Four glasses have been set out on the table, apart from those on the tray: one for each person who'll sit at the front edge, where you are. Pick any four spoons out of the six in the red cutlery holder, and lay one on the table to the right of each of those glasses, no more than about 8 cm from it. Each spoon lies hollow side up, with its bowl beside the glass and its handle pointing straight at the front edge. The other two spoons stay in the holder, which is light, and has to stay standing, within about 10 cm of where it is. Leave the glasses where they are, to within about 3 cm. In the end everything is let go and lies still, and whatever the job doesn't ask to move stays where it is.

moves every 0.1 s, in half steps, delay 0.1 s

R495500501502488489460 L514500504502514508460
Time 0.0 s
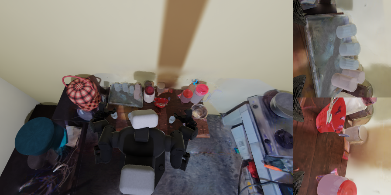C562 R585812379482560578598503521092e568799261 L421811391527559576595498468092e421799272

R492500502502476478460 L529498510504528516460
R489506498501472475460 L538502511502532520460
R488506500501472475472 L539502509502532520469
R489508498501474475486e558468472 L542502508504532521485
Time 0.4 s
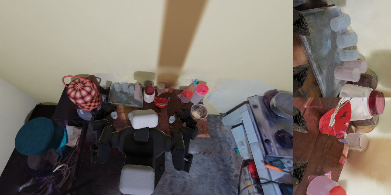C562 R583811380478561576592487537052e574796258 L427810393534560572587509451052e414797273

R488506500502474473494e559466475 L543502509506532522493
R488508497500474472500 L549502508506532522500e441474517
R487506499500474472500 L549502508506532522500e442474524
R486506501502472473500 L550500506506532525500
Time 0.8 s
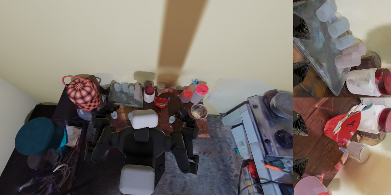C562 R581811380476564573579469553043e584790254 L436810395541562567571525434042e403792275

R485506503502472473500 L551498507507530523500
R486508501502474473500 L557496506507530523500
R483504501502474473500 L555496505509530524500
R484506500502474473500 L558494504510532522500
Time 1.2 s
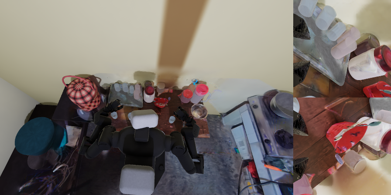C562 R577811381475568569556452567043e594784253 L447809397543566561547541422042e392787284

R483504501502474473500 L559494502510530522500
R483506501502474473500 L558496504511530525500
R482502503503474472500 L563494500511530525500
R482504503503474472500 L561492499511530525500
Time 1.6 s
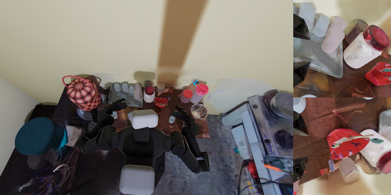C562 R574811382476570567535442574043e602779255 L457808398544569557525552418042e386782294

R477502503504474474500 L563492495510530522500
R480502502504474474500 L562492497512530523500e499486564
R480502502503474472500 L561494494512530523500
R480502502503474472500 L561496494512528523500
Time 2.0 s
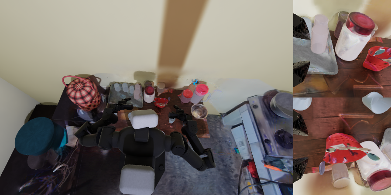C562 R570811383478573565508435576043e610772259 L469806398544572554498561421042e384778308

R476498502505474473500e527476525 L559494495511528525500
R480498502505474473500e524478526 L560494493511528525500
R477498503505474473500 L559492495512528523500
R479496504506474471500 L558494492510530522500
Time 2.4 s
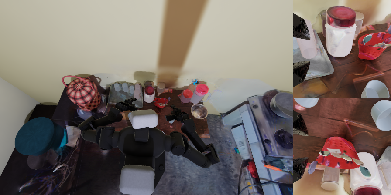C562 R566810384482575563477434572043e616766266 L482804397541575552468565431042e388777321

R477496500505474473500 L554492495513528522500
R478496501505474473500 L551490496515526523500
R478496501505474473500 L552494494512528523500
R479496499505474473500 L550492495512528523500
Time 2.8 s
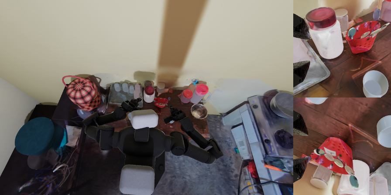C562 R562810384485576563454438564043e621760272 L491802396538577551447564444042e393776330

R479496499506474471500 L546490497512526523500
R479494499506474471500 L547492495512528523500
R478494498505474473500 L546492497512528523500
R481492500507476472500 L540492498512526523500
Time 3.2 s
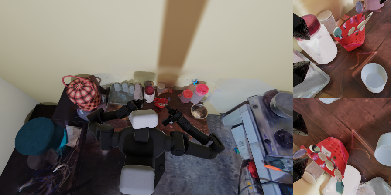C562 R558809384490577563431449551043e624756280 L500801395535579550427557462042e400775339

R481492500507476472500 L540490498514526524500
R480492498505476473500 L538492499514528524500
R481490500506476474500 L538492499512528523500
R481490500508476475500 L534492501511526525500
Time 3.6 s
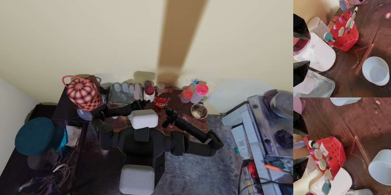C562 R555808383495576565414464535043e624757285 L508799394531580551412545483042e407771347

R483492497506476474500 L535492500511526525500
R488494500504486486500 L521496501506514513500
R489492503504488489500 L519496500505512512500e516468528
R489494498504484481500 L519498500506516517500e518460532
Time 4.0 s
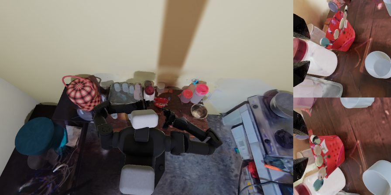C562 R552807383497574567405477522043e623759288 L514798394527581552405532499042e413766353

R489494498503486483500 L520494502507518516500
R492494502502492492500 L512500500504510509500
R493494500504494493500 L509498501503508506500
R494496499503492490500 L511500497504510509500
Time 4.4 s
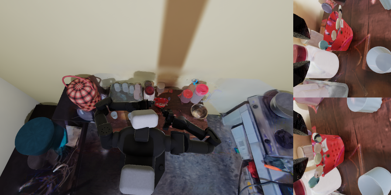C562 R551806382499573568402486513043e622760291 L517797394525582552403524509042e416761358

R492498498502490489500 L512498500504510509500e514466520
R493496500503490490500 L513498498504510509500e513462522
R493496500503492490500 L510496503506510510500
R494496499502494492500 L510500499502508508500
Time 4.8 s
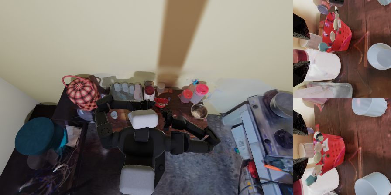C562 R550806382500572569400494507043e621761292 L519797394523582553403517516042e418756361

R495496501 L506500501
hold
hold
hold
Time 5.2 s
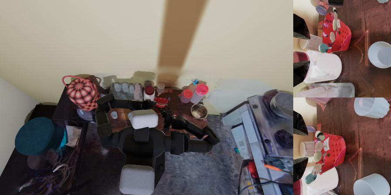C562 R549805382501571570400496505043e622759293 L520797394522582553403514519042e419754362

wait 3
R515490502496496511500 L502508501501498498500
R527480505491492523500 L504516505502496497500
R552472510489492519500 L506522506
R557474510484490516500 L506520506502498497500
R556484519480488507500 L505518508502496497500
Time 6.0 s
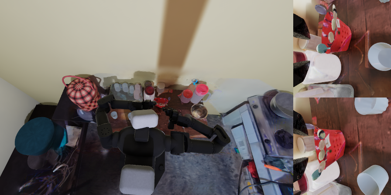C562 R553801383483575564402479498043e628740289 L520799395523581554403516517042e420756361

R550494525479490499500 L504522505500496496500e499498502
R523492528488496505500 L502512504e498490503
R501498542492498502500 L499512506500498500500
R502522540485496494500e464602581 L502514508501496498500
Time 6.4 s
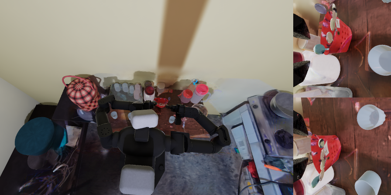C562 R561802386479583551402479495043e628742292 L521803396523580555403518515042e420756361

R489510535491498499500 L501512505
R490510529495500497500 L502512501499498497500
R492520521494500494500 L504510505
R488522521493500496500 L502512504501498498500
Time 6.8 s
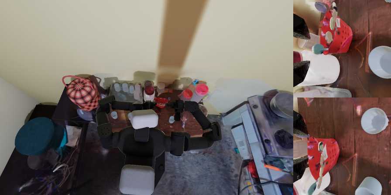C562 R561806392483588545402483495043e622755303 L522805397523580556403519514042e420757361

R495514513 L501508503
R494510510496502500500 L502508501499498497500
R498512511 L502506504
R494510510497502498500 L501506503e501494503
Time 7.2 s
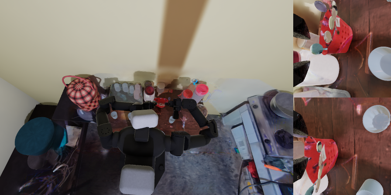C562 R560809395485590542401485496043e619759309 L522807398524579556403520512042e420758360

R498508508 L502504501e500492504
R493506508 L501502503501498498500
R498508508498502499500 L502504501
R496510507 L502504501
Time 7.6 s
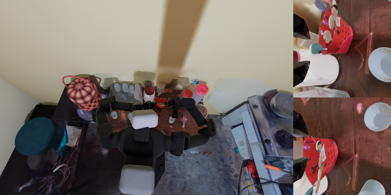C562 R559811396487590541401486497043e617760311 L522807398524579557403521511042e420758360

R497508505498502499500 L502504501
R500504504
hold
hold
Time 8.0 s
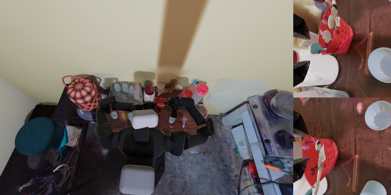C562 R559812397488591540401487498043e616761313 L522808399524579557403521511042e421758360

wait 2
R498520503 L506516513
R498536508 L512530523
R496532502500500500500 L506526517
R496526502 L505520515
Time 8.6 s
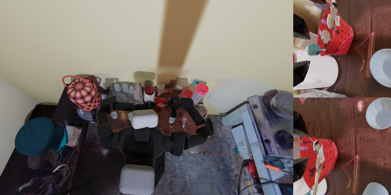C562 R559816399488591541401487499043e615763313 L524811401524579557403522511042e422759360

R495526504 L507520516
R496526502 L505520515
R497520501 L504514509
R497516501 L505510508
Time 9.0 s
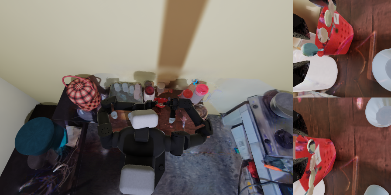C562 R558821400488590541401487499043e614765313 L525815405524579557403522511042e424760360

R499514502 L503510506
R498514499 L503510506
R498514499 L503510506
R497514501 L503508506
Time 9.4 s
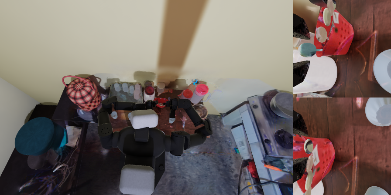C562 R558822400488590541401487499043e613766313 L526817406524579557403522511042e424760360

R499514502 L501508505
R500512500 L501508505
R499508497 L501504503
R499504497
